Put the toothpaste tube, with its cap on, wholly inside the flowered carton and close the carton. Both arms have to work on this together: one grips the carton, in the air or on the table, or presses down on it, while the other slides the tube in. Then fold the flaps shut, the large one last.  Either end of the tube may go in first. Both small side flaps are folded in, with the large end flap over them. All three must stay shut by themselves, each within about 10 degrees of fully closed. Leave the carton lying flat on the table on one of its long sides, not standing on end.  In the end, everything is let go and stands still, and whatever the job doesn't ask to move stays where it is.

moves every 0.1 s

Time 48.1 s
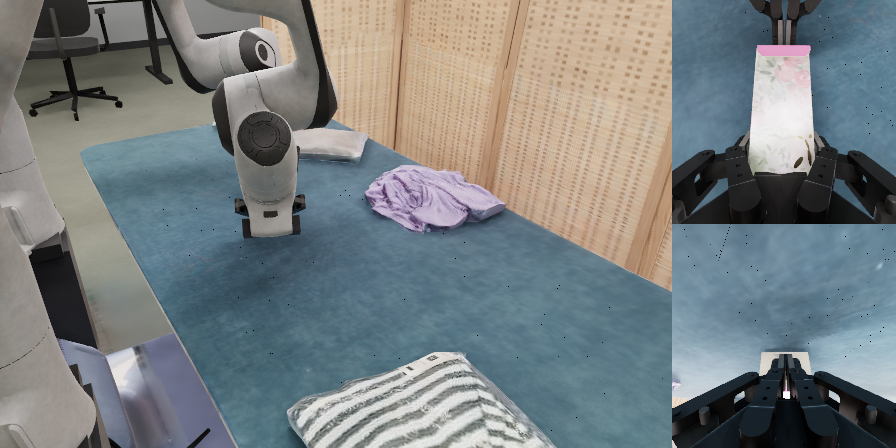C530 R472626471491573568401501486002e459484383 L468628498508584446401500485053e406483483

R500494509 L500502498
R499494509 L500502497
R499493509 L500502497
R499493509 L500502497
R499493509 L500502497
R499493509 L500502497
R500493502 L500502497
R501493495 L500502497
R501493492 L500502497
R502492489 L500502497
R502490489 L500502497
R501487490 L499502497
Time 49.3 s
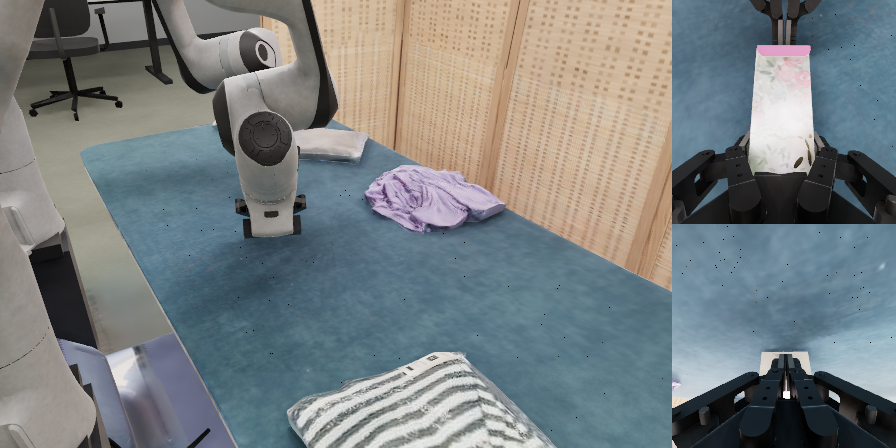C530 R472626471491573568401501486002e459484383 L469628498508584446401500485053e406483483

R501485490 L499502498
R501484491 L499502498
R500485492 L499502498
R499488493 L499502498
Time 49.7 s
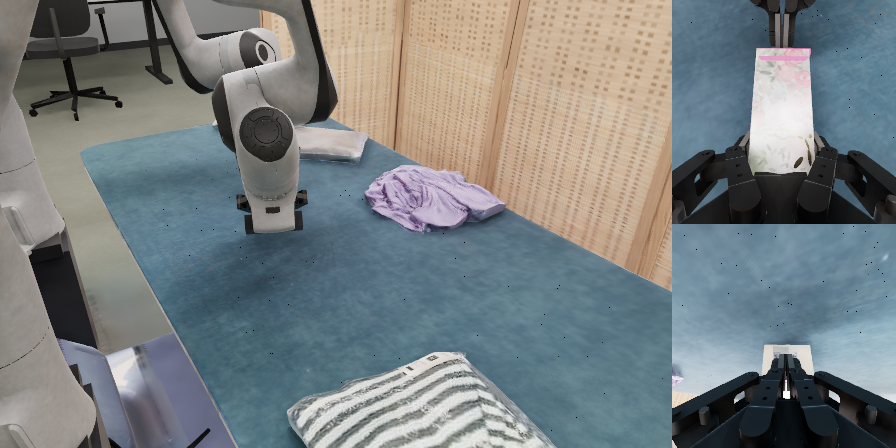C530 R473624471491572569401502485002e458483383 L469628498508584446401500485053e406483483

R497491494 L499502498
R497494496 L499502498
R496495498 L499502498
R496495501 L499502499
R496495502 L499502499
R496495502 L499502499
R496495502 L499502499
R496495502 L499502499
R496495502 L499502499
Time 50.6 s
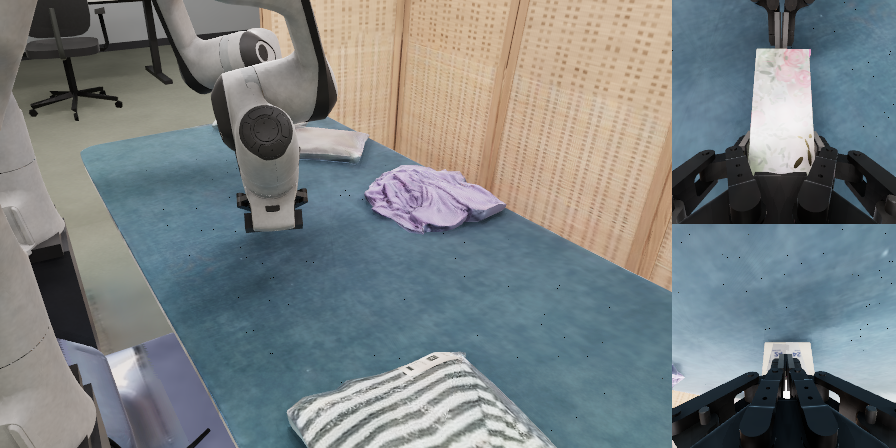C530 R473623471491572569401502486002e457483382 L469628498508584446401500485053e406483483

R496495502 L499502499
R496495502 L499502499
R496495502 L499502499
R496495502 L499502499
R498499491 L499502499
R501502480 L499502499
R502504475502499502499 L499502499
R502505471 L499502499
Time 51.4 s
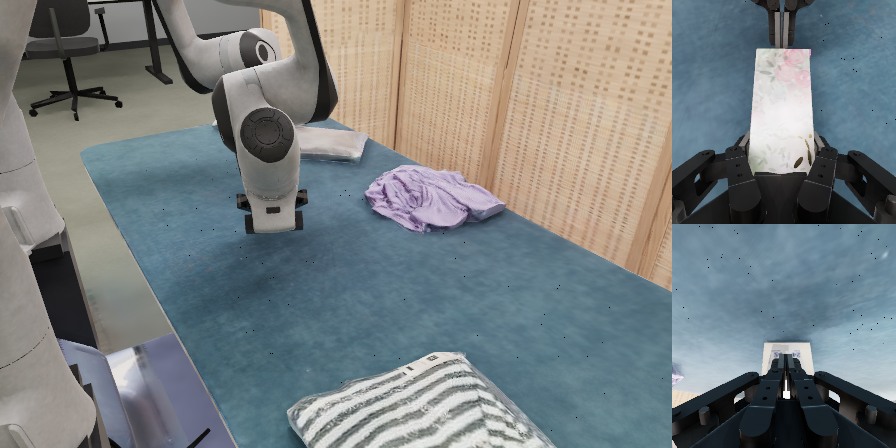C530 R473624471490571570401501485002e458483382 L469628498508584446401500485053e406483483

R503505472 L499502499499501500532
R502503475 L499502499499501500532
R502501479 L499502499499501500532
R501500482 L499500502499500500524
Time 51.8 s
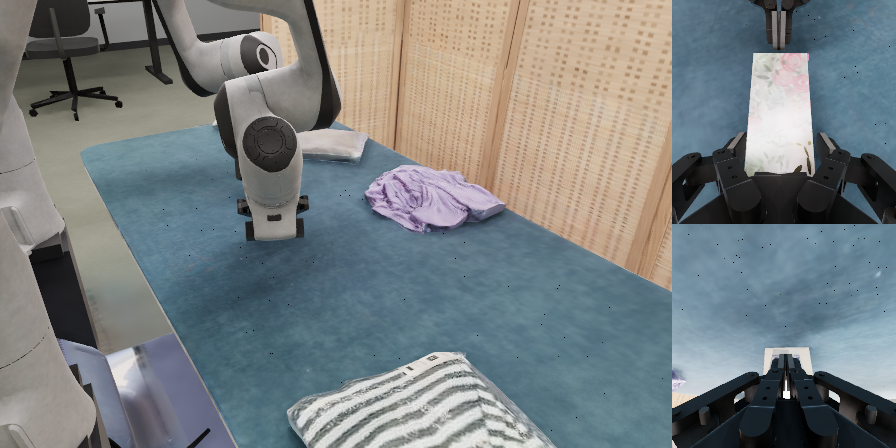C530 R473625469490570570401500486002e458483381 L468629496507583445401499486074e407484483

R501500482 L500497506500500499515
R501500482 L501495508500499499507
R501499483 L501495508
R501499488 L501495507
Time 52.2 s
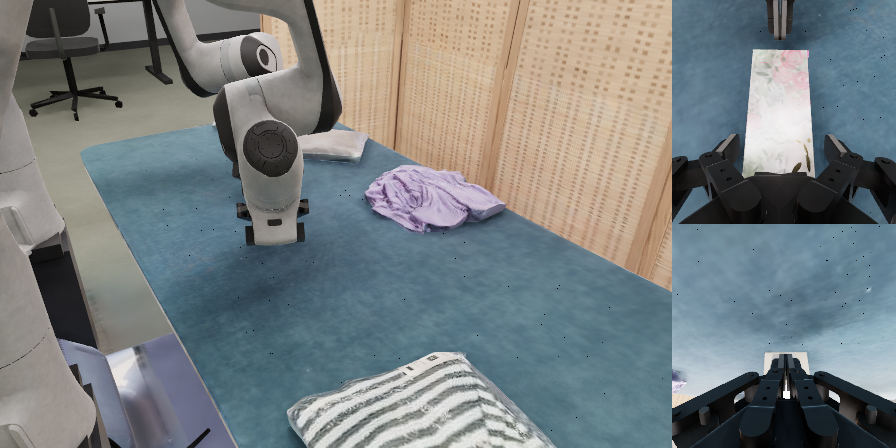C530 R473625465489570570401500485002e458482380 L468630497507584446401499485085e407484483

R501498494 L501495504
L500496501
R499499502 L499496499
R499500503 L499497498
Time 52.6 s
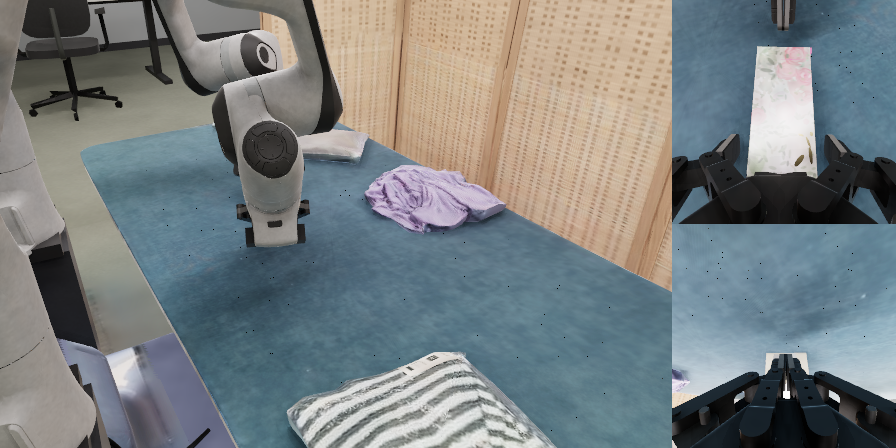C530 R474624463490570570401500485002e457481379 L469629498508584446401499484085e407484483

R499501503 L498498498
R499499500499500500540 L498495500
R499497498499500500540 L497493503
R500491493498500500540 L497484509
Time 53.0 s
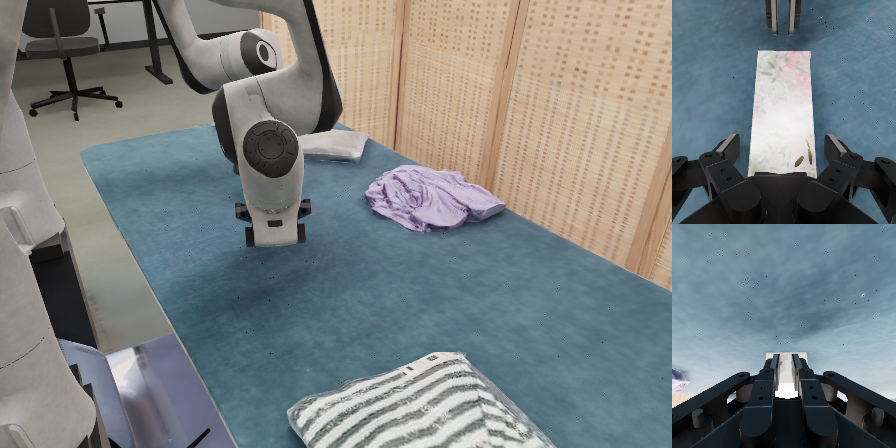C530 R474624463489570570401500485018e456480379 L469627498509583445401500484085e406483483

R501486487498500500540 L496477515
R502478479497500499540 L494466523
R503472473497500499540 L493458529
R503464466497501499540 L492448535
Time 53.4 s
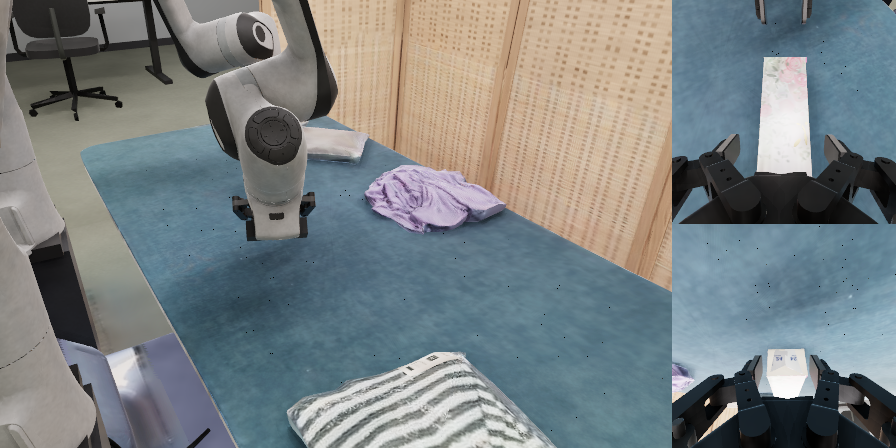C530 R475619459489572568401499485053e451476375 L468618504510582444401502485085e401480483

R502459461496501499536 L491442539
R501468470497501498528 L492457528502500503500
R499478480498501498519 L494476516502500503500
R497488490499500499510 L495493505502501504500
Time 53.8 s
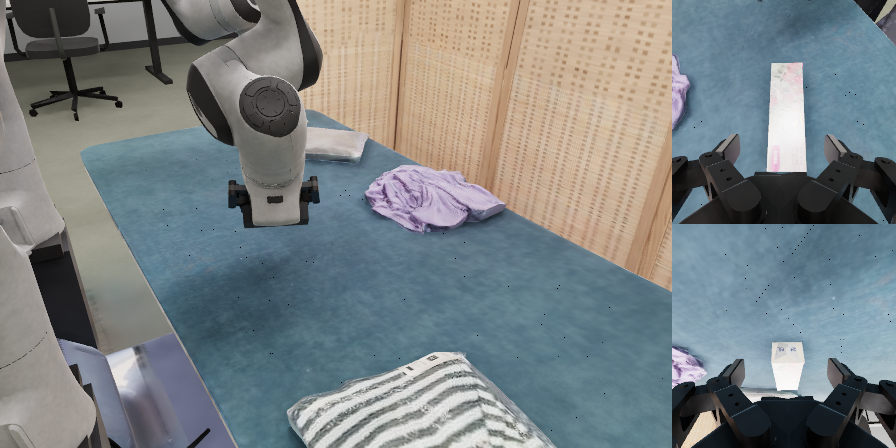C530 R476611451490574566401500486084e440470370 L467604513512582445401504484085e394476483

R496496496 L496504499501501505500
R498499499 L496507498501501505500
L497507499502501505500
L498507500501500504500
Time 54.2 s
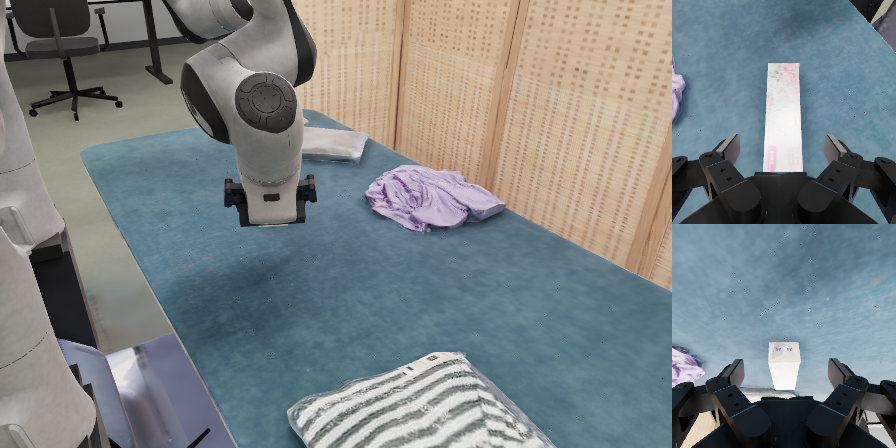C530 R475610450490574566401500485085e438469369 L466604513510583445401502485085e394475483

L500505500
L501503501
L502502502
L503500503
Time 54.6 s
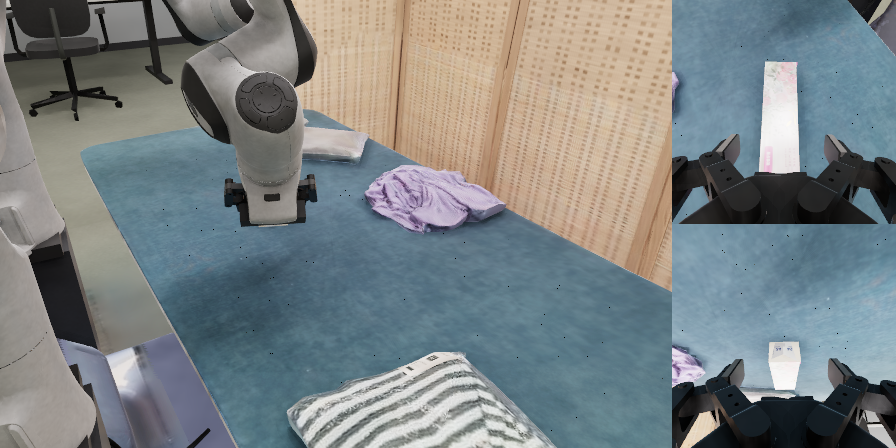C530 R475610450490574566401500485085e438469369 L466605512508583445401499485085e395476483

L503500502
L502500502
hold
hold
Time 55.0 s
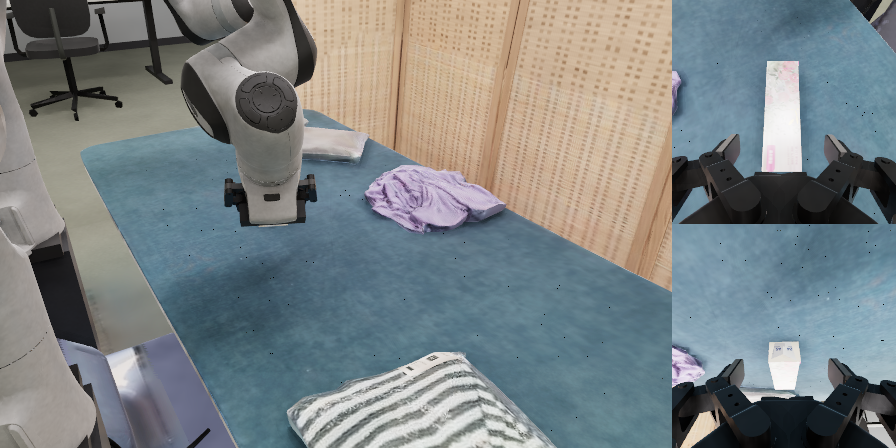C530 R475610450490574566401500485085e438469369 L466605513508583445401500485085e395476483

hold
hold
hold
hold
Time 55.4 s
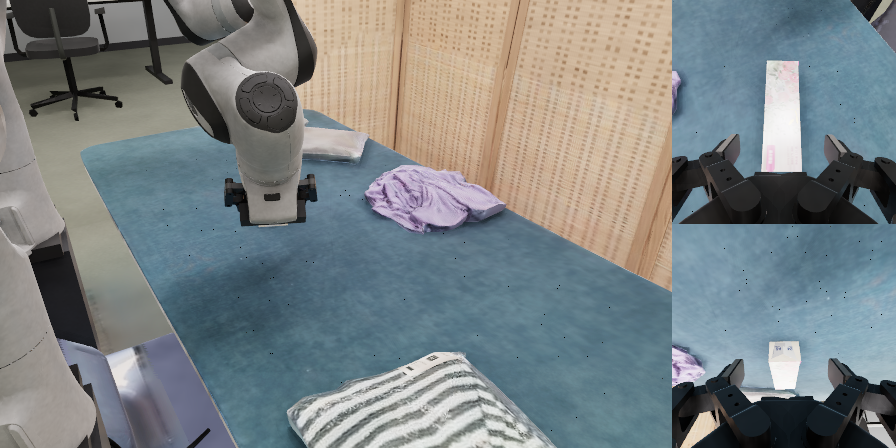C530 R475610450490574566401500485085e438469369 L466605513508583445401500485085e395476483

hold
hold
hold
hold
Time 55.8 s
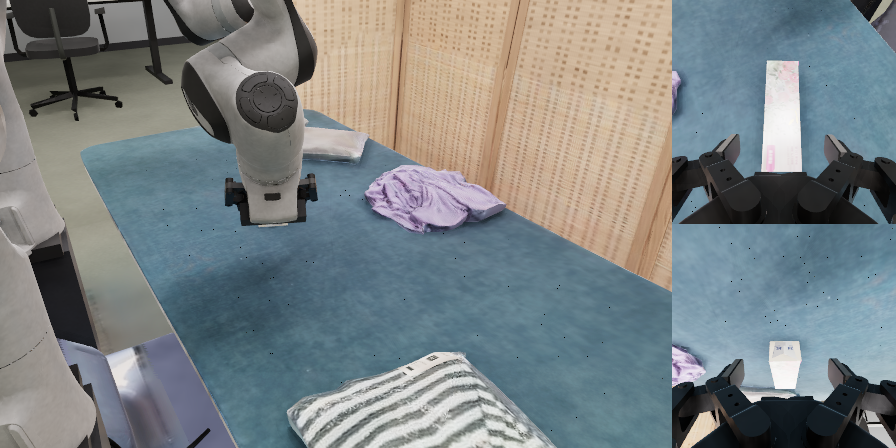C530 R475610450490574566401500485085e438469369 L466605513508583445401500485085e395476483

hold
hold
hold
hold
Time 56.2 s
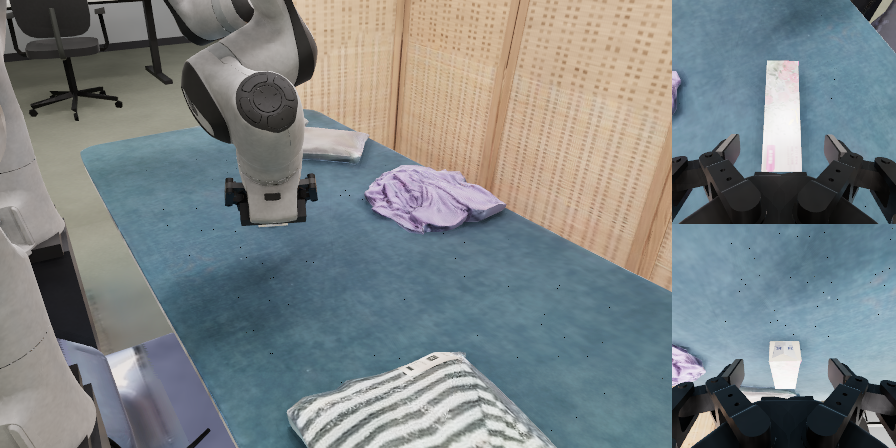C530 R475610450490574566401500485085e438469369 L466605513508583445401500485085e395476483

done
